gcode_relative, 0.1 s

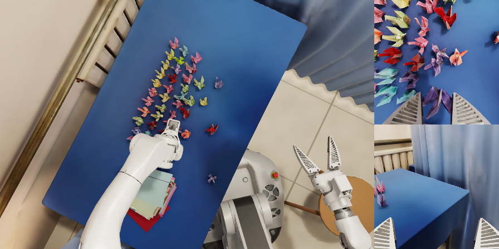R 336 -249 210, 93 2 -38, 3 -100 0, 119. L 431 259 137, 0 0 -100, -45 -89 0, 43. Camera 444 184 1269, 5 0 -100, -21 -98 -1

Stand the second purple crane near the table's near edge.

T2 G91 G1 X0.5 Y-5.3 Z-0.7 A0.0 B0.0 C-1.4 S42.1
